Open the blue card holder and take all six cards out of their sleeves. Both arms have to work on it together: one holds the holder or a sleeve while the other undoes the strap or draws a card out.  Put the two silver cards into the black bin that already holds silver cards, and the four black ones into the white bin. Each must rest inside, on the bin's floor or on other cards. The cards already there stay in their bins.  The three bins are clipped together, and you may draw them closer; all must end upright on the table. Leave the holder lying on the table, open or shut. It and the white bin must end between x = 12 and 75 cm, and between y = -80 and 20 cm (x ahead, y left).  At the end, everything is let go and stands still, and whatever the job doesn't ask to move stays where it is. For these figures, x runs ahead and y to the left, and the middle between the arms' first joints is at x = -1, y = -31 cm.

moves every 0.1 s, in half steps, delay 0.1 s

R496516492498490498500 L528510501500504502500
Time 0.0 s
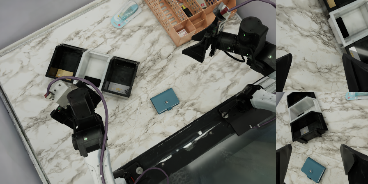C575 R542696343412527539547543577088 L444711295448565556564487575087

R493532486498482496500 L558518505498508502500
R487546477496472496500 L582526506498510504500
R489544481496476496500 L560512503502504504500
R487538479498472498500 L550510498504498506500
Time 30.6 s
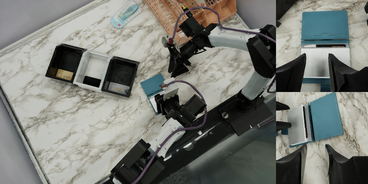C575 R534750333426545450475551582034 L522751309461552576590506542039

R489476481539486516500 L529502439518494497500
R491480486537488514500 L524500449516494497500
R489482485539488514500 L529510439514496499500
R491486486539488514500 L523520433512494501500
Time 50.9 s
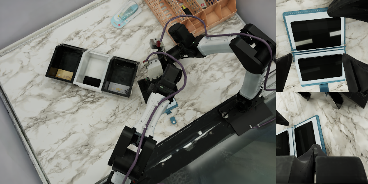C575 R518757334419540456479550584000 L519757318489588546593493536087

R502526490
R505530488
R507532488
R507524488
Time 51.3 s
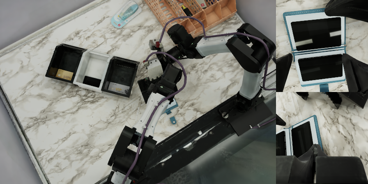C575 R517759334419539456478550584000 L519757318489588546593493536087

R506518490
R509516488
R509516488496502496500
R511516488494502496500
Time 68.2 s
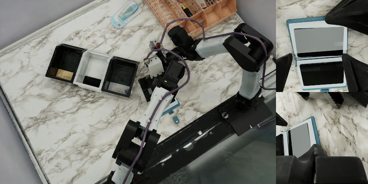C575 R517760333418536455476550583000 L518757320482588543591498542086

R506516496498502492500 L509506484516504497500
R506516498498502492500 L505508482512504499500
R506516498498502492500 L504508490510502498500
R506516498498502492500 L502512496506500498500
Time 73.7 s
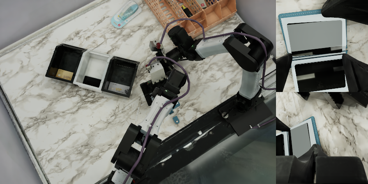C575 R517760333418536455476550583000 L520761318484585550591494540087

R508516498498502492500 L506498506
R508516498498502492500 L502496504
R506516498498502492500 L502494504
R506516498498502492500 L502496504
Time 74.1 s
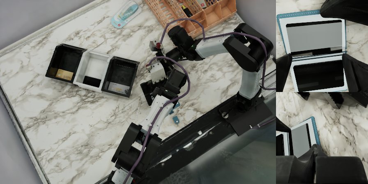C575 R517760333418536455476550583000 L521761319484585550591493540087

R508516498498502492500 L502496504
R506516498500502492500 L502496504
R506516498498502492500 L502496504
R508516498498502492500 L502496504
R508516498498502492500 L502496504
R508516498498502492500 L502496504
R508516498498502492500 L502496506502496498500
R508516498498502492500 L500496508502490498500
R506516498500502492500 L498496508502486498500
R508516498498502492500 L498496510502480500500
R506516498498502492500 L496498508500482504500
R506516498498502492500 L496498508500484506500
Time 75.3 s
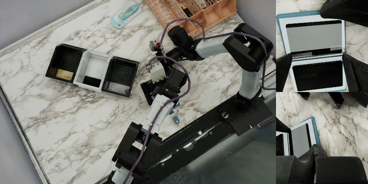C575 R517760333418536455476550583000 L521761319483585549590494542087

R508516498500502492500 L496500506500488510500
R508516498500502492500 L498502506499490512500
R506516498498502492500 L498500504499492512500
R508516496498502492500 L494500506502492510500
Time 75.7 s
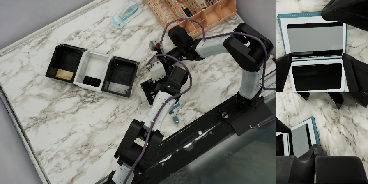C575 R517760333418536455476550583000 L521762319479586546589497545087

R508516498498502492500 L492498506504494508500
R508516498498502492500 L492498506506494506500
R508516498498502492500 L494498504506494506500
R506516498500502492500 L494498504506494506500
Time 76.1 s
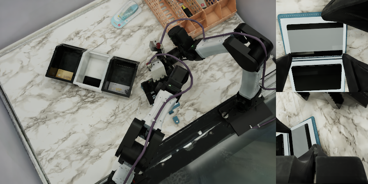C575 R517760333418536455476550583000 L521762320478586545589498546087

R508516498498502492500 L494498504504494506500
R508516498498502492500 L494500504502496504500
R508516498498502492500 L494500502
R508516498498502492500
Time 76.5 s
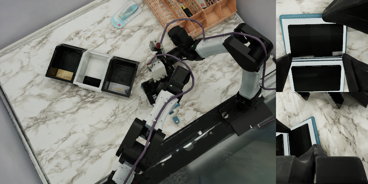C575 R517760333418536455476550583000 L521762320476585547588499547087

R506516498498502492500
R508516498498502492500
R508516498498502492500
R508516498498502492500
R506516498500502492500
R508516498498502492500 L500502500498500504500
R508516498498502492500 L500504500496498508500
R508516498498502492500 L500504500496498506500
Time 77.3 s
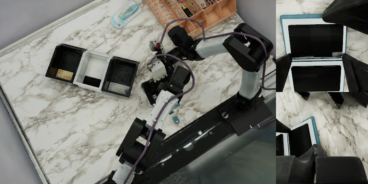C575 R517760333418536455476550583000 L521761320475585546588500548087

R508516496498502492500 L498504500
R508516496498502492500 L496504498500498502491
R508516496498502492500 L500504498500500502491
R508516498498502492500 L500504498500500500492
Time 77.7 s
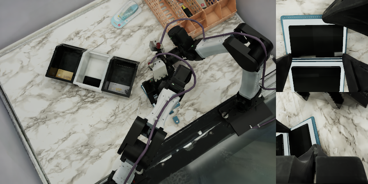C575 R517760333418536455476550583000 L520761320473585545588503548086

R508516498498502492500 L500504498500500500495
R508516496498502492500 L500504498500500500495
R508516496498502492500 L500504498500500500495
R508516496498502492500 L500504498500500500505
R508516498498502492500
R508516496498502492500
R508516498498502492500
R508516496498502492500
R508516496498502492500
R508516496498502492500
R508516496498502492500
R508516496498502492500
R508516498498502492500
R508516496498502492500
R508516496498502492500
R508516496498502492500
R508516496498502492500
R508516496498502492500
R508516498500502492500 L500500498
R508516498498502492500 L500496498
R508516496498502492500 L502494496
R508516496498502492500 L502490496
R508516496498502492500 L502486494
R508516496498502492500 L500484494
R508516498498502492500 L500484494
R508516496498502492500 L500484494
R508516496498502492500 L500484494
R508516498498502492500 L500484494
R508516496498502492500 L500484494
R508516498498502492500 L500484494
R508516498500502492500 L500484494
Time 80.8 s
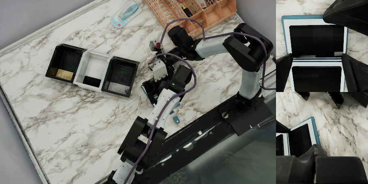C575 R517760333418536455476550583000 L520761320472585545587503549084

R508516498500502492500 L500484494
R508516498498502492500 L500486496
R508516498498502492500 L500486496
R508516498498502492500 L500486496
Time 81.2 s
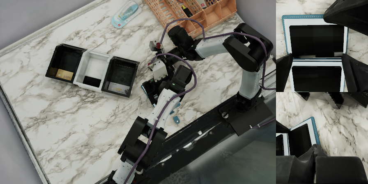C575 R517760333418536455476550583000 L520761320471585545587503550084

R508516498500502492500 L500486496
R508516498500502492500 L500488496
R508516498500502492500 L500488498
R508516498500502492500 L500490498
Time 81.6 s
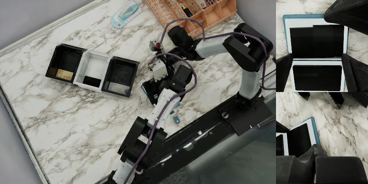C575 R517760333418536455476550583000 L520761320471585545587503550084

R508516498500502492500 L500492500
R508516498500502492500 L502496502
R506516498500502492500
R506516498500502492500
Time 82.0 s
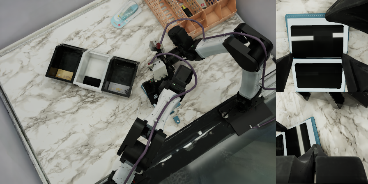C575 R517760333418536455476550583000 L520760319471585545587503550084

R506516500500502492500
R506516500500502492500 L504498498
R506516498500502492500 L506494494
R506516500500502492500 L511492488
R506516498500502492500 L513492483
R506516500500502492500 L515492479
R506516500500504492500 L515496479
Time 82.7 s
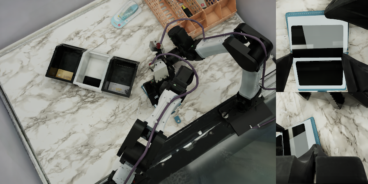C575 R517760333418536454476551583000 L521758318472585545587504548084

R506516500500504492500 L511500482
R506516500500504492500 L509506480
R506516500500504492500 L507508480
R506516500500504492500 L507510480
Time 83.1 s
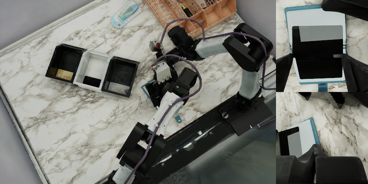C575 R517760333418536454476551583000 L523756316472585545588503547084

R506516500500504492500 L505512482
R506516500500504492500 L503516486
R506516500500504492500 L497520488
R506516500500504492500 L494522490
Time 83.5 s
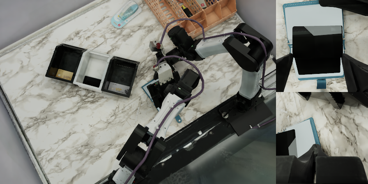C575 R517760333418536454476551583000 L525755315473584546588502547084

R506516500500504492500 L492522490
R506516500500504492500 L492522490
R506516500500504492500 L494522490
R506516500500504492500 L496518492
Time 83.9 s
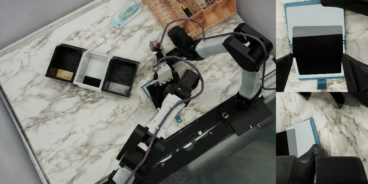C575 R517760333419536454476551583000 L524756314472584546588503548084

R506514500500504492500 L500514496
R506514500500504492500 L502512498
R506516502500504492500 L502510498
R506516502500504492500 L502508498
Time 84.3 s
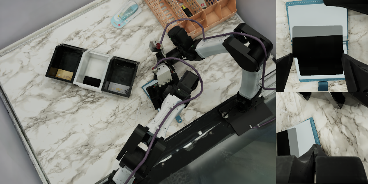C575 R517760333419536454476551583000 L524756314471584546587503549084

R506514502500504492500 L502508498
R506514502500504492500 L502508498
R506514502500504492500 L502508498
R506516502500504492500 L502508498
R506514502500504492500 L502508498
R506514502500504492500 L502508498
R506514502500504492500 L502508498
R506514502500504492500 L502506498
R506514502500504492500 L502506498
R506514502500504492500 L502504498
R506514502502504492500
R506514502500504492500
R506514502500504492500
R506514502500504492500
R506514502502504492500
R506514502502504492500
R506514502500504492500 L509498488
R506514502500504492500 L515496477
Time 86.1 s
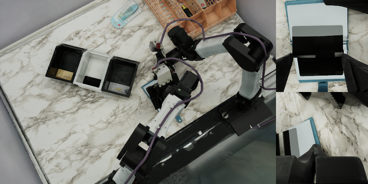C575 R517760333419536454476551583000 L524757314471584546587503549084

R506514502500504492500 L522492465
R506514502502504492500 L524488457
R506514502500504492500 L514450459
R506514502500504492500 L500410464
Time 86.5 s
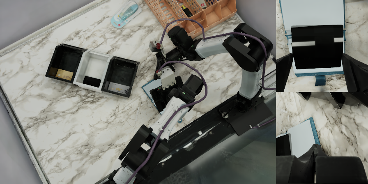C575 R517760333419536454476551583000 L528758310472585545588503547084

R506514502500504492500 L481370475
R506514502500504492500 L472336489506494498500
R506514502500504492500 L450354508508486496500
R506514502500504492500 L421390516504478498500
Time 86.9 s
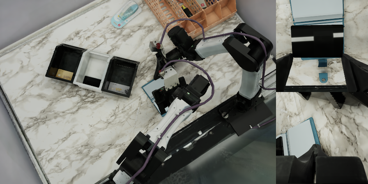C575 R517760333419536454476551583000 L529746307473586544588503547084

R506514502500504492500 L397430521500470500500
R506514502502504492500 L387452529498466500500
R506514502502504492500 L394454533500470498500
R506514502500504492500 L404452538504472496500
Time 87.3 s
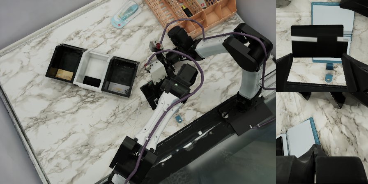C575 R517760333419536454476551583000 L516739311468587538581504559084

R506514502500504492500 L429454529506480498500
R506514502500504492500 L429458531504482498500
R506514502500504492500 L425462531502482500500
R506514502500504492500 L412464538502478500500
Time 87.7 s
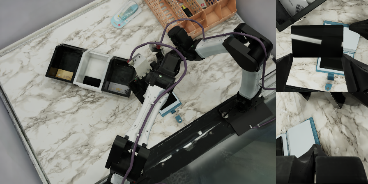C575 R517760333419536454476551583000 L506736316466588534573501569084

R506514502500504492500 L420470532500480502500
R506514502500504492500 L421478528498480502500
R506514502500504494500 L423476528498482502500
R506514502500504492500 L410474534498478500500
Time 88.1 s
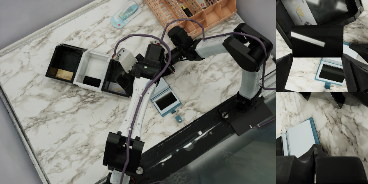C575 R517760333419536454476551583000 L495735321464588530564500577084

R506514502500504492500 L421474526500482502500
R506514502500504492500 L421474524498482502500
R506514502500504492500 L423474524498482502500
R506514502500504494500 L412472534498478500500
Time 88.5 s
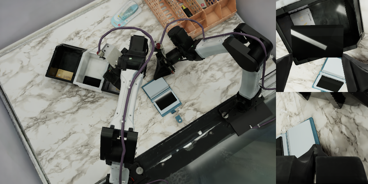C575 R517760333419536454476551583000 L484734327463589525555500584084

R506514502500504494500 L423476522498482502500
R506514502500504492500 L417476518496480502500
R506514502500504494500 L419476516496480502500
R506514502500504494500 L411472528496476500500
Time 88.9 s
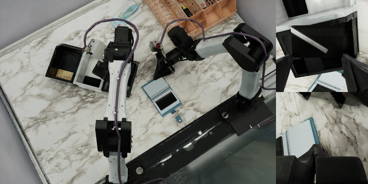C575 R517760333419536454476551583000 L473734333462590520545499589084

R506514502500504492500 L423476516496480500500
R506514502500504492500 L419488510494478500500
R506514502500504494500 L424500506492476500500
R506514502500504494500 L421502516496472500500
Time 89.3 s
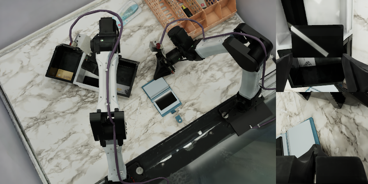C575 R517760333419536454476551583000 L463734339461591515536500593084

R506514502500504492500 L432528509496478500500
R506514502500504492500 L448552494496484502500
R506514502500504494500 L466560488498492502500
R506514502500504492500 L478556499504496504500
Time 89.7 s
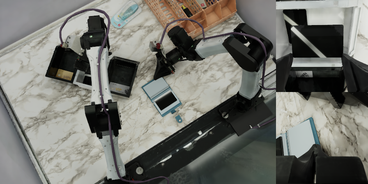C575 R517760333419536454476551583000 L454743340462592507528505596084

R506514502500504494500 L479532513512496505500
R506514502500504494500 L479514519518496507500
R506514500500504492500 L479504519518496507500
R506514502500502494500 L479498513514496507500
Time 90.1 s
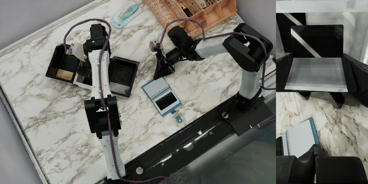C575 R517760333419536454476551583000 L454755339463593505527506596084

R506514502500504494500 L482480509512496507500
R506514500500504492500 L482476507512498507500
R506514502500504494500 L484480503510498506500
R506514502500504494500 L484484501508496506500
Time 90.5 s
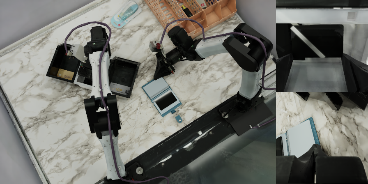C575 R517760333419536454476551583000 L454759340462592507527504596084

R506514502500504494500 L484486501508498504500
R506514500500502494500 L484488499506498504500
R506514502500504494500 L484492499506498504500
R506514502500504494500 L484486499506498504500
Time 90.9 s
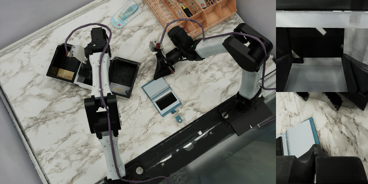C575 R517760333419536454476551583000 L454760341462592508527503596084

R506514502500502494500 L486482497506498504500
R506514500500502494500 L486480497504498504500
R506514502500502494500 L486478497504498504500
R506514502500504494500 L486476497504498504500
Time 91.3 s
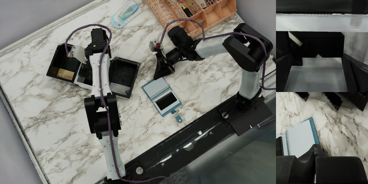C575 R517760333419536454476551583000 L454761341462592508527503596084

R506514500500502494500 L486476495504498504500
R506514500500502494500 L488478497504498504500
R506514502500502494500 L488478497
R506514502500504494500 L488478497
R506514500500504494500 L490478500
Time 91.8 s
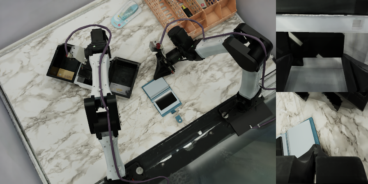C575 R517760333419536454476551583000 L453761341461592508527503596084

R506514500500502494500 L492482500
R506514500500502494500 L494488500
R506514500500502494500 L496496498
R506514500500502494500
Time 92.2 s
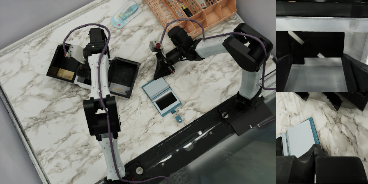C575 R517760333419536454476551583000 L452758341461591510526501597084

R506514500500502494500
R506514502500504494500
R506514502500504494500
R506514502500502494500
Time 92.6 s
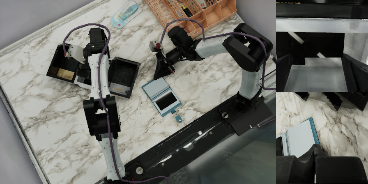C575 R517760333419536454476551583000 L452758341460591510526501597084

R506514500500502494500 L502502500498500500514
R506514500500502494500
R506514500500502494500
R506514500500502494500 L502502504
R506514502500502494500 L502502506
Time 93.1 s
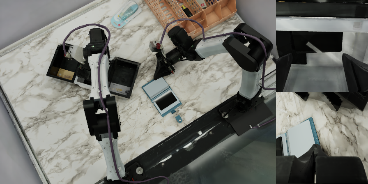C575 R517760333419536454476551583000 L452758340460591509526502597087

R506514500500502494500 L500502506
R506514500500502494500 L500472506
R506514500500502494500 L500442504
R506514502500504494500 L502418502
R506514500500502494500 L502440494
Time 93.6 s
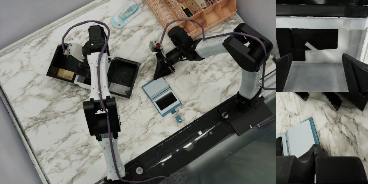C575 R517760333419536454476551583000 L452752342459591511526500597087

R506514500500502494500 L509444482494500498500
R506514500500502494500 L515444477490500498500
R506514500500502494500 L519424479492500498500
R506514500500502494500 L543440478496510498500
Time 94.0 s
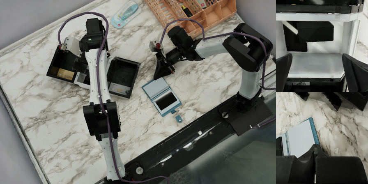C575 R517760333419536454476551583000 L452740342459590512526499597087

R506514500500502494500 L568480463492518498500
R506514500500502494500 L592512450486526495500
R506514502500502494500 L606504459496530498500
R506514500500502494500 L603486477508532498500
